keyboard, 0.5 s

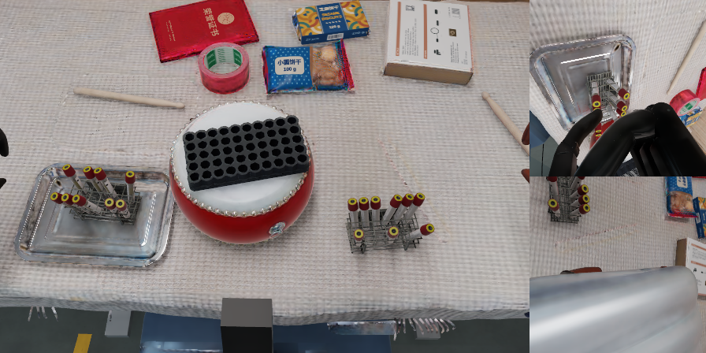R 363 538 353, -49 77 41, 2 -47 88, 34, tips -15 92 125, -30 121 150, -27 73 82, -42 76 72, -57 80 60. L -402 569 362, 42 85 32, 5 -38 93, 33, tips 9 96 125, 28 125 147, 27 80 87, 42 86 73, 58 86 61. Camera 722, -1 86 51, 100 2 0

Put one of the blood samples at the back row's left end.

R> a128 f37 w8 k21 q12 l11 x4 thumb 0 1 -1 index 0 -2 0 L> d87 f20 w27 k17 e19 j11 x3 thumb 0 1 -1 index 0 -1 0
